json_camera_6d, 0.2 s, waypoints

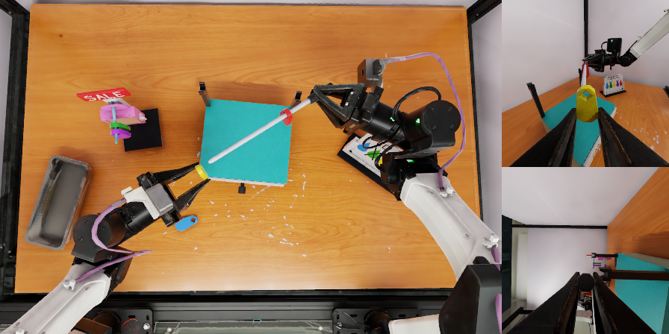R 122 -131 555, -91 -41 2, -2 10 100, 15. L -95 15 566, 84 -54 6, 55 84 -6, 27. Camera 755, 2 -8 -100
{"right": {"position": [0.122, -0.131, 0.555], "rotation": [0.414, -0.905, 0.095, -0.019, 0.096, 0.995], "gripper": 0.015}, "left": {"position": [-0.095, 0.015, 0.566], "rotation": [0.014, -0.083, -0.996, 0.547, 0.835, -0.062], "gripper": 0.027}}

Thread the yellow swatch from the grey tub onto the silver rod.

{"right": {"position": [0.122, -0.131, 0.555], "rotation": [0.415, -0.905, 0.091, -0.018, 0.092, 0.996], "gripper": 0.000}, "left": {"position": [-0.089, 0.006, 0.570], "rotation": [0.017, -0.082, -0.997, 0.554, 0.830, -0.059], "gripper": 0.021}}
